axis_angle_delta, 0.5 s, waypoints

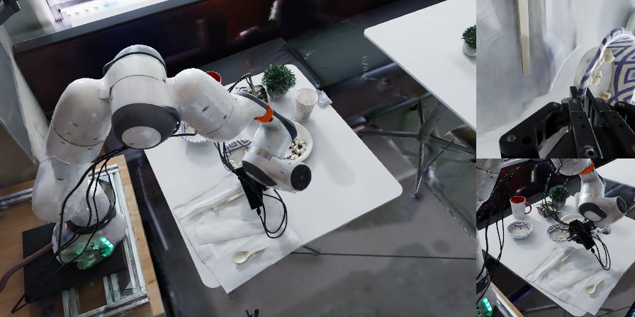R 509 29 60, -11 64 -76, -11 75 65, 11. Camera 219 -604 1115, 21 54 -82, 93 -36 0

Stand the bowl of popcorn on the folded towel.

position: -4.8 -16.4 0.0; rotation: 0.01 0.00 1.00 17.1; gripper: 1.1
